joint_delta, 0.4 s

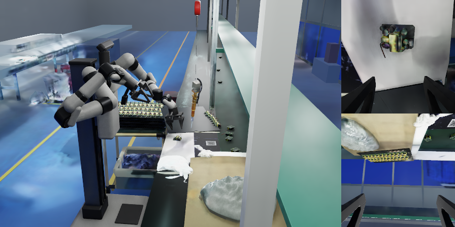R joints 51 73 127 -141 8 -67 -72, 280 -252 353, 78 -1 -62, 1 100 -1, 89. L joints -31 48 -63 -134 -51 59 -78, 386 83 62, 20 -3 -98, -97 16 -20, 59. Camera 540 -1687 804, -10 93 -34, 99 11 0

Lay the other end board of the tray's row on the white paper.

R500500500500500500500499 L502472617617476401509502
